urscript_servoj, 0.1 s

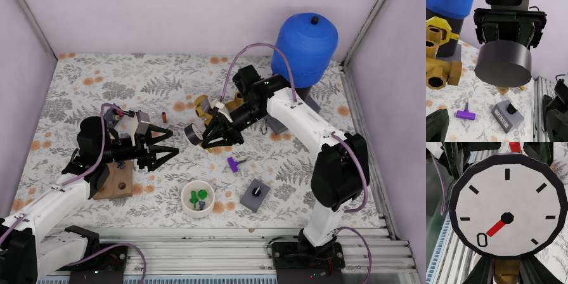R joints 28 103 89 -67 -60 -55, 250 -11 231, -32 81 -50, 92 15 -35, 18. L joints -18 63 29 24 58 -14, 239 78 245, 24 -97 -10, -88 -26 39, 75. Camera -161 4 956, 49 -4 -87, -1 -100 4
servoj([0.4940, 1.7901, 1.5612, -1.1661, -1.0419, -0.9526]) # right
rq_move(205) # right
servoj([-0.3074, 1.1077, 0.5019, 0.4219, 1.0088, -0.2451]) # left
rq_move(50) # left

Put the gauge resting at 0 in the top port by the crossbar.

rq_move(255) # right
servoj([-0.2886, 1.2003, 0.4836, 0.7532, 1.1053, -0.3700]) # left
rq_move(48) # left
